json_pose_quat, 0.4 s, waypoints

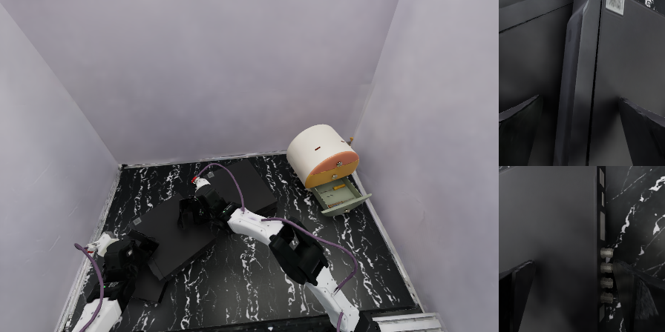R 400 182 85, 46 71 -53, 53 -70 -49, 85. L 289 332 86, 77 30 -57, 60 -65 46, 85. Camera -48 -33 873, 65 -2 -76, -7 -100 -3
{"right": {"position": [0.400, 0.182, 0.085], "rotation": [0.349, -0.859, -0.170, -0.335], "gripper": 0.085}, "left": {"position": [0.289, 0.332, 0.086], "rotation": [0.054, 0.784, 0.413, 0.460], "gripper": 0.085}}

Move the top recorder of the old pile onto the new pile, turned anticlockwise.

{"right": {"position": [0.394, 0.187, 0.086], "rotation": [0.345, -0.859, -0.164, -0.342], "gripper": 0.084}, "left": {"position": [0.303, 0.316, 0.085], "rotation": [0.058, 0.788, 0.405, 0.460], "gripper": 0.084}}
